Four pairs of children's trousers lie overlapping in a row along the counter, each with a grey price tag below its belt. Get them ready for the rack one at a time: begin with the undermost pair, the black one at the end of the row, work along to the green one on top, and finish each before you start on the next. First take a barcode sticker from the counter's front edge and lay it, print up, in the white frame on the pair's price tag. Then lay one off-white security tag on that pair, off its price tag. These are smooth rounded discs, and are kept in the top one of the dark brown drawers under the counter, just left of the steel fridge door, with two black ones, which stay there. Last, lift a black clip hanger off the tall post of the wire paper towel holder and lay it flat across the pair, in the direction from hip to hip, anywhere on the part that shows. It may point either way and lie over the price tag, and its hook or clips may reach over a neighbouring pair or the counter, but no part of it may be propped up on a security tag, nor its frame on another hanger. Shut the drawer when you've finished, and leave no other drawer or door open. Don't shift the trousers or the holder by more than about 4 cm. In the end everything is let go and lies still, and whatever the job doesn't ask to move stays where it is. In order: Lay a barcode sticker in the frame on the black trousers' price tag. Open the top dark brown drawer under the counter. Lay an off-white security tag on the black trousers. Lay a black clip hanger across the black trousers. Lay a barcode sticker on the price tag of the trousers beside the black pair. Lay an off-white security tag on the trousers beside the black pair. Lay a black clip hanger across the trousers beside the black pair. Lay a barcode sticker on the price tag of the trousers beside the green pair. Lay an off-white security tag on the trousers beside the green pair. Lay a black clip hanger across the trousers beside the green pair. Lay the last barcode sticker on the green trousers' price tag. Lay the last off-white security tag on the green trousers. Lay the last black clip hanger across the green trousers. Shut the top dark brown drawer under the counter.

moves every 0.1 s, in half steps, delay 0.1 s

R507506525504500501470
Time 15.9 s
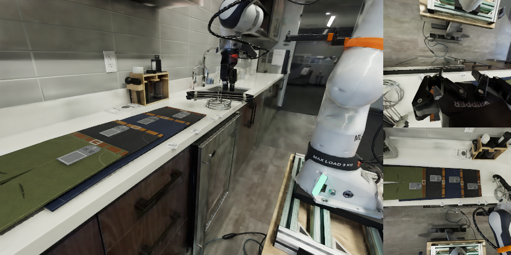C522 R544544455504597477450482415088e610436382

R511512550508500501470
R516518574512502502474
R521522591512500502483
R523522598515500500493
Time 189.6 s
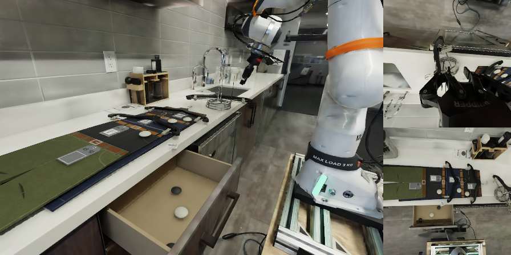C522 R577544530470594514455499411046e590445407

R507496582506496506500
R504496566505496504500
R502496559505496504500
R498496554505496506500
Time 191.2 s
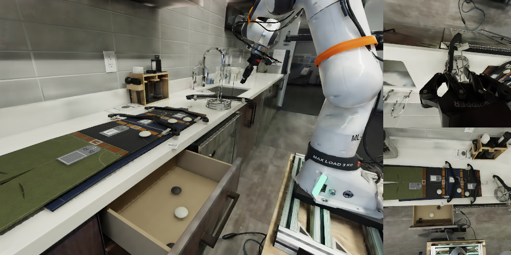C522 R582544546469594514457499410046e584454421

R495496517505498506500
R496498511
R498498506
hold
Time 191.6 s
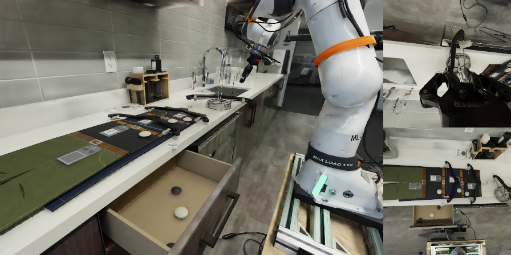C522 R581544548466593516457500410046e584455422

hold
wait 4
R501526498496500492500
R500550500493498483500
R500572500489498475500
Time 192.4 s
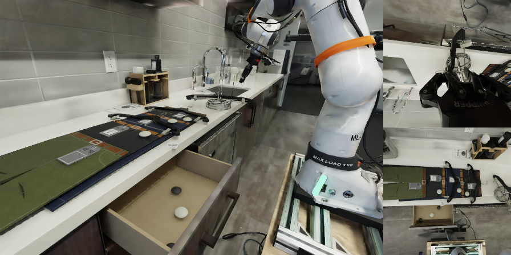C522 R580544548466593515458500409046e584456423

R501584503487498469500
R505588506488500467500
R506586508489500469500
R508582509493502475500
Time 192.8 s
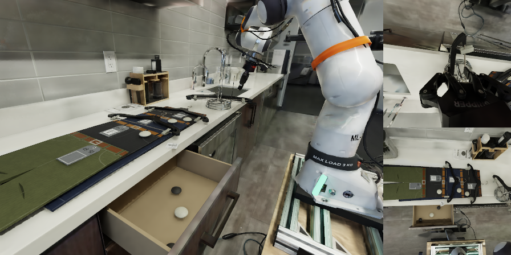C522 R579556547475596509460498408046e579461427

R510578509497504482500
R513560511500504487500
R513542512503506490500
R511520512504506493500
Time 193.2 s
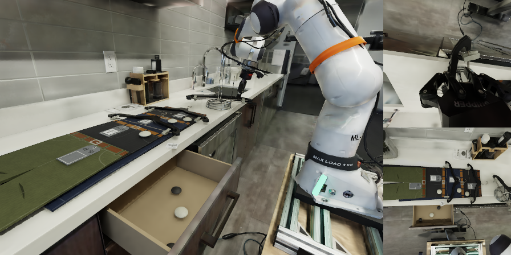C522 R579569547482598505461497408046e576467430

R508504513504506495500
R505496510505506497500
R505494510505504497500
R503496509503504497500
R503496509503504497500
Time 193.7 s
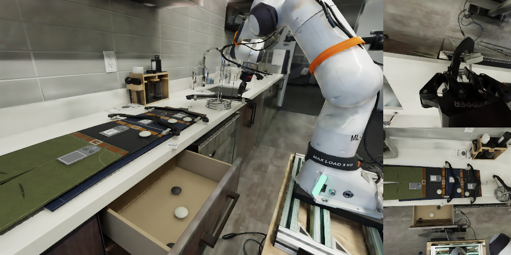C522 R580571547483598505461498408046e575468431

R502496507503504499460
R503496505503504499460
R502498501501502498462
R503498499501500498471
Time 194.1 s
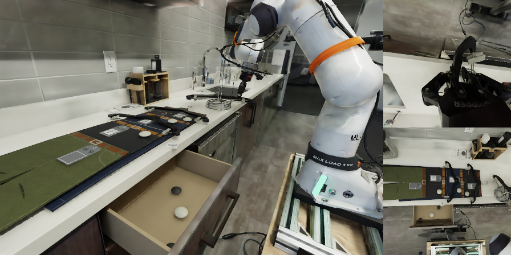C522 R580570549483598507459500409028e575468431

R501498496499500497481
R501498496498500499481
R501498496498500499481
R501500496
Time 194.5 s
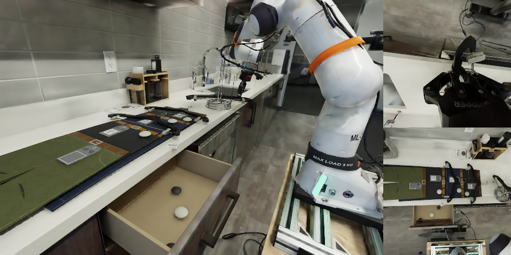C522 R580570549484598507459500409024e575468431

R501500496
R501500496
hold
R501462496
R501424496
R499390497
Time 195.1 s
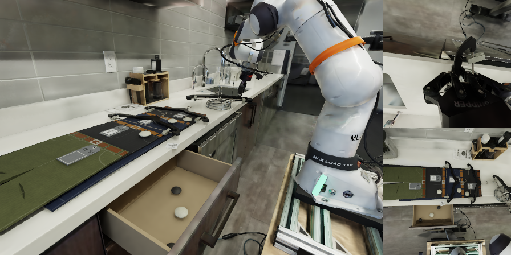C522 R581569549485599507459500409024e576467431

R495366496
R494396494
R494436492
R492476491
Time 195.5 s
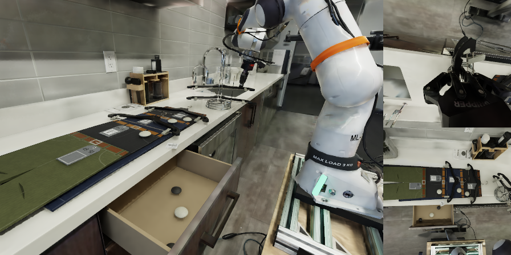C522 R581553550484598508459501409024e579462428

R494500492
R494506494
R494506494
R495504496
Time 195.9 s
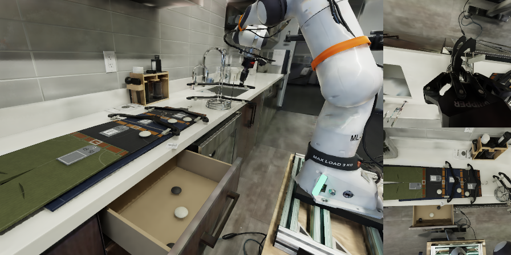C522 R581551549484598507459500409023e580461427

R496502499
hold
hold
hold
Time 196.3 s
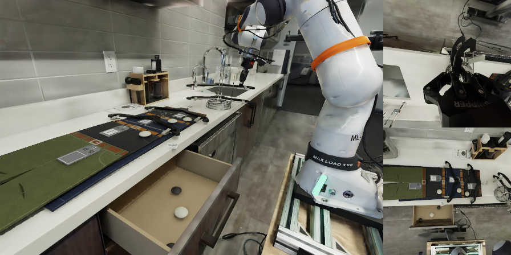C522 R580551548485599506459499409023e579461427

R499498504
R497498503
R497498503
R497500503
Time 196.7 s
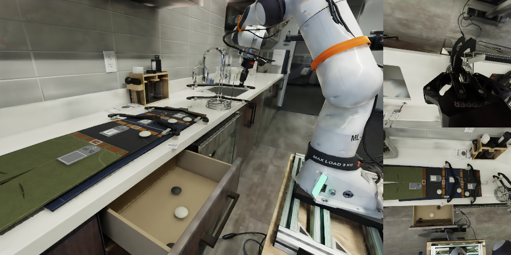C522 R581551548485599506459500409023e579461427

R497500503
hold
hold
hold
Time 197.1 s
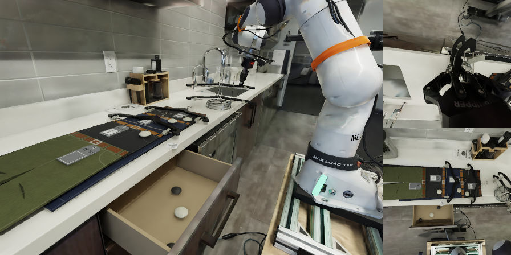C522 R580551548484599507459499409023e579461427

hold
R501452503
R502406501502500501490
R502364501
R504340495504500499490
R506330489
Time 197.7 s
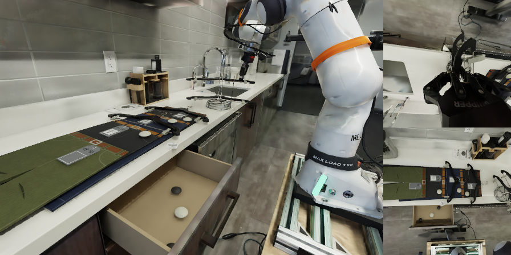C522 R580540550483598508459500409023e580460426

R506332487
R508338488
R511342491501502496490
R513346494
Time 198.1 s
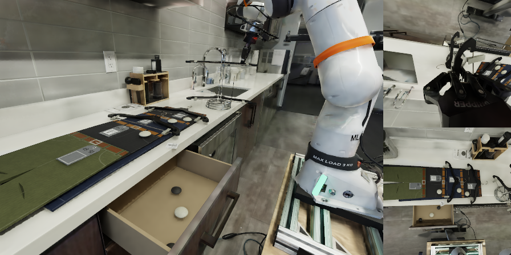C522 R579515549482598509460501408023e585456423

R513346494502504494490
R495374477502506494490
R479402462500508494490
R461448444498508493490
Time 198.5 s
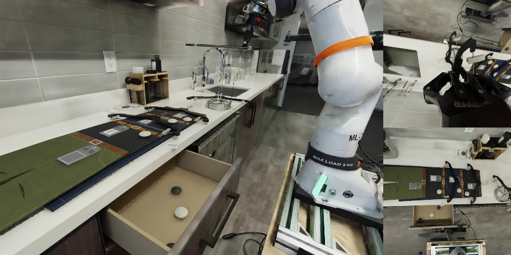C522 R578493547481598510460502408023e588455423

R451478430497508495490
R446496420497508497490
R446508413498508499490
R448516412499510502490
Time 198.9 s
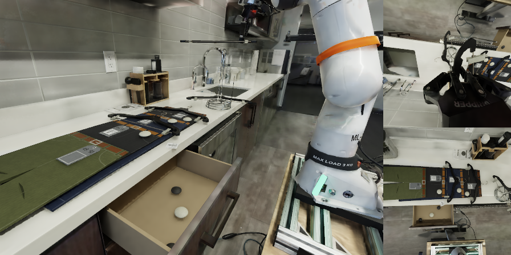C522 R569488538485599509457502410023e587451417

R451520411499508504490
R451526409498508506490
R449530410500506506490
R448534412501506504490
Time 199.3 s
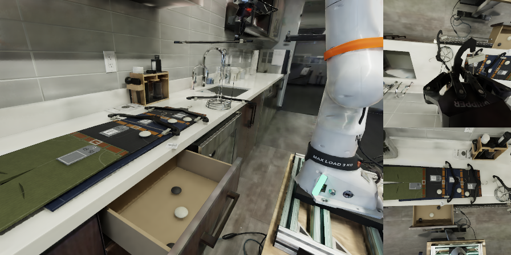C522 R561489528487599508453500412023e590445406

R443538410503504505490
R439540409503504505490
R440540412505502506490
R440540412505502506490
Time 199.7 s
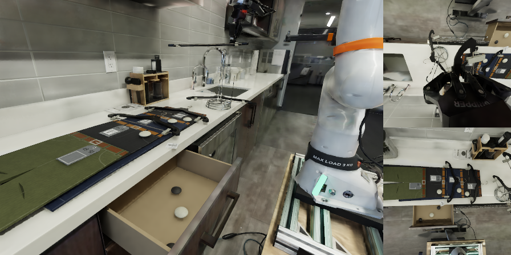C522 R553493517487599507450499414023e597440398

R442542412505502506490
R442542412505502504490
R441542414507502504490
R441542414508502502490
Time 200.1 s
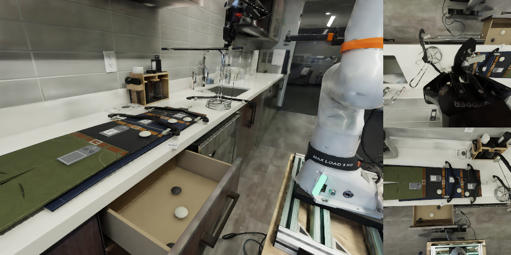C522 R545499506487599506447498415023e604438393

R443540417508502502490
R443540417508502502490
R443540417508502502490
R445538417510502503490
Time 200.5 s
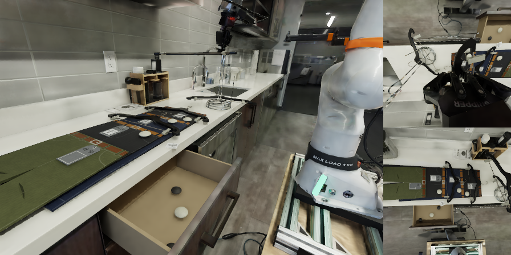C522 R536505495487599506445498417023e608437389

R445538417510502503490
R445538417510502503490
R446536420510502503490
R446536420510500503490
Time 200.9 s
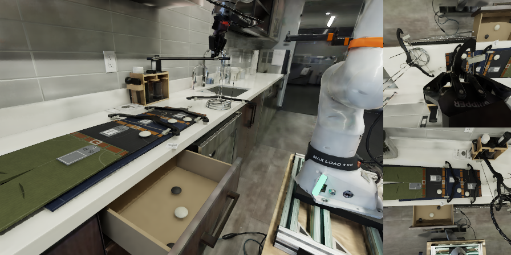C522 R527511485487599506442497418023e611437387

R447536422510500503490
R447536422510500503490
R447536422510502503490
R446536420510502503490
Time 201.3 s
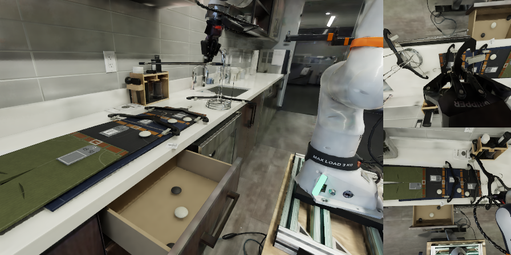C522 R519516474487599506441497420023e612437385

R446536420510502503490
R446536420510502503490
R447536422510500503490
R447536424510500501490
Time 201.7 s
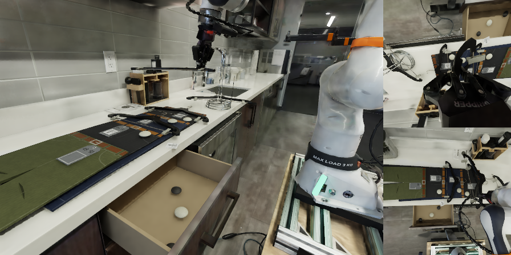C522 R510522464487599506438497421023e611437384

R448536425510500501490
R446536426510502501490
R443538427510502501490
R443540429510502501490
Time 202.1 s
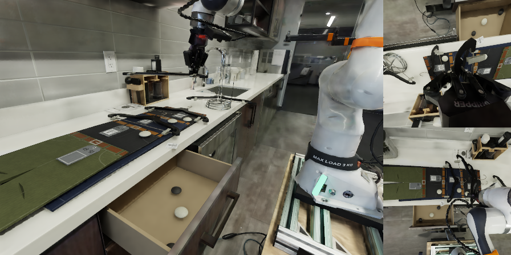C522 R502527452487599507436497423023e609437383

R442542431510500501490
R442542431510500503490
R442542431510500503490
R443540429510502503490
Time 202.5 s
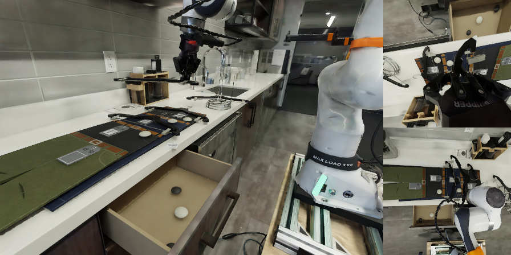C522 R494533442488599507434498425023e604437383

R441540427510502503490
R441540427510500503490
R441540429510500503490
R441538429510500503490
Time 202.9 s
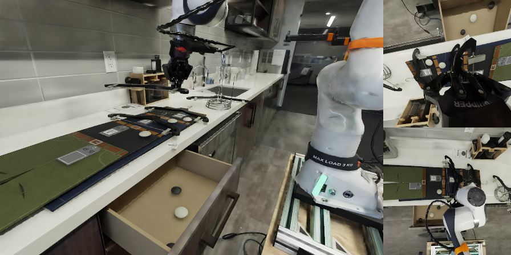C522 R486539432488599508432498427023e599437382

R440538431510500503490
R438536430510500503490
R434534431510500503490
R431534432508500502490
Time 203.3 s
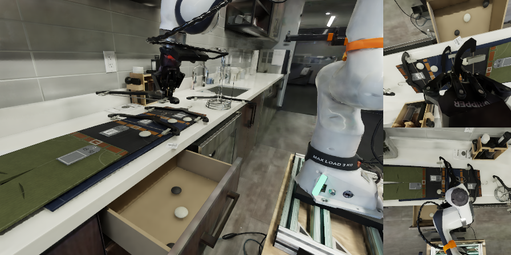C522 R478545421489599508430498428023e593438382

R430534431508500502490
R430534431508500502490
R430534431510500503490
R430534431509500505490
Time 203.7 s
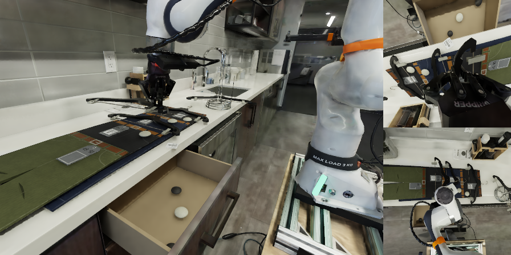C522 R470551411490599509428499430023e585440381

R430536431509500505490
R435546435507500504490
R439558441507500504490
R453572458507498504490
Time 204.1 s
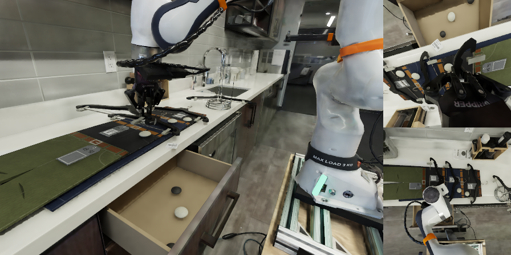C522 R462557401490599510426499432023e576443380

R463584471507496504490
R474590481507494504490
R481592488507494504490
R485570489507494504490
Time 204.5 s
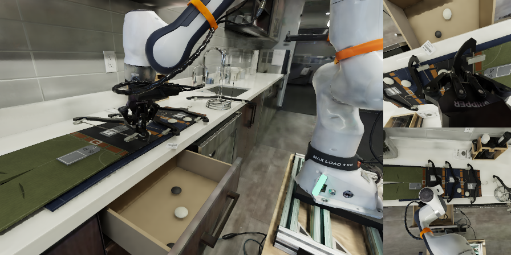C522 R458570398490599510425500433023e568447380

R489548488505494506490
R490520491505494506490
R493504489505494504490
R495502490505494504490
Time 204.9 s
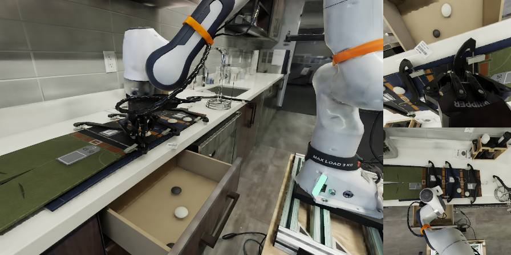C522 R457577398490599511425500434024e563449381

R495502490505494504490
R495502490505494504490
R495502490505494504490
R495502488505494504490
R497504489503496503490
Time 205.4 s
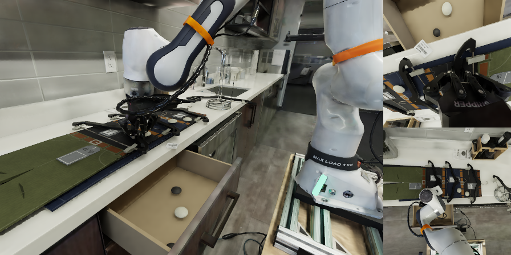C522 R457577398489599512426500433023e563450381

R501504490501498503514
R504504493500498500513
R508504496500498500513
R508500501500500500505
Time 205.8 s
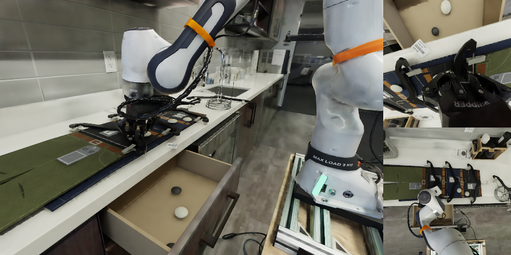C522 R456578396488598513427500431034e563450380

R506496502
R505494504
R503492505
R503492503
R503492503
R503494503
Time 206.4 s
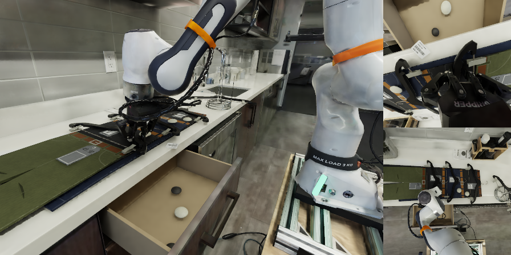C522 R456578396488598513427500431037e563450380

R503496503
R506464502
R506432500
R518406497
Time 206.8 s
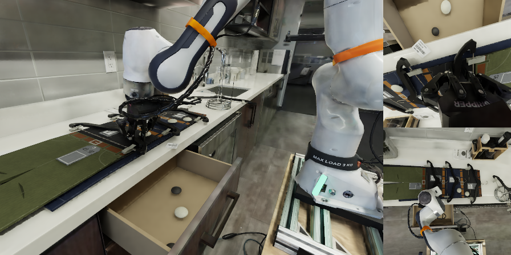C522 R456576397487598513427499432037e564449380

R531390495
R530418493
R526454490497496495500
R519486487495496494500
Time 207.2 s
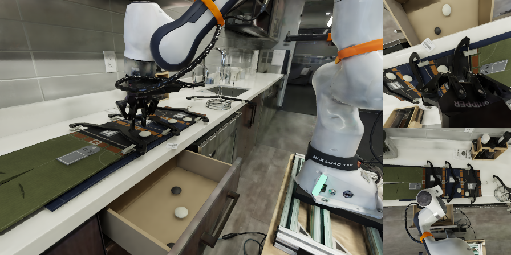C522 R458562398486598514426499433037e572444380

R512506487495496494500
R508510488495496494500
R504508489495496494500
R502504488497496495500
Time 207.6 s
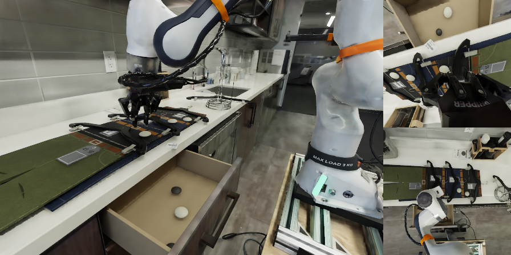C522 R460561397487598514426500432037e574443379

R499502491
R495500496
R494500500
R493500502
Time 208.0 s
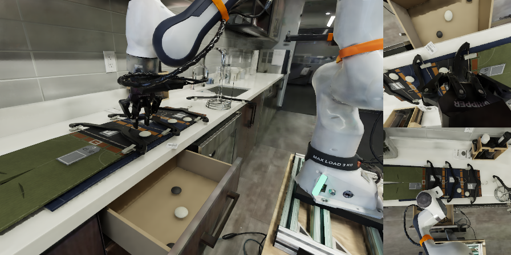C522 R461562396488598513427500431037e574443379

R492500504
R493500502
R493502502
R495502503
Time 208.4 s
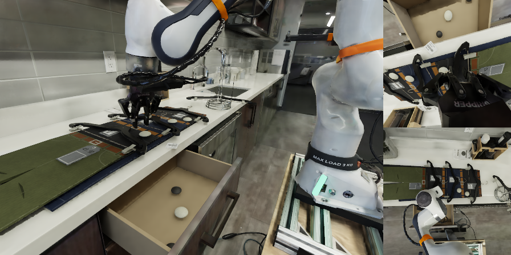C522 R460561396488598513427500431037e574443379

hold
hold
hold
hold
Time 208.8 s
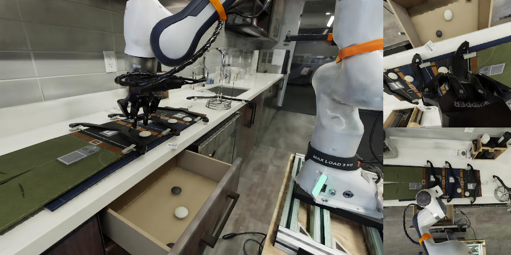C522 R459562396488598513427500431037e573444379

hold
R516504503496516499524
R532510506494530498524
R543514510492544499520
R553516511492552499511
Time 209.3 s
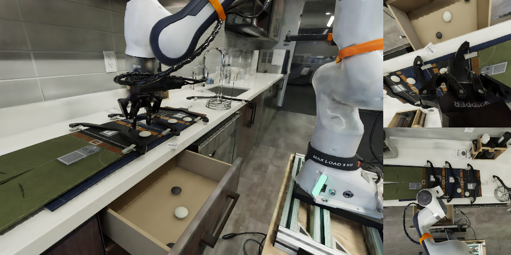C522 R461562397490599512423500437053e573444380

R561516511490554499500
R566514511490556499500
R568510509490556499500
R571508508492556499500
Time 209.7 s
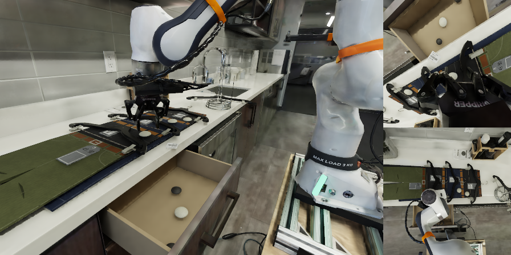C522 R466566399494599509409499458060e574443380

R571508508492556499500
R572508506492558499500
R569506507492554499500
R563504506492548499500
